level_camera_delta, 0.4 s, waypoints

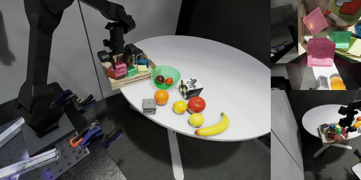R -80 386 571, -1 100 1, 86 1 51, 51. Camera 501, 0 70 71, 100 0 0

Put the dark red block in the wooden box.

R500523500500500500495
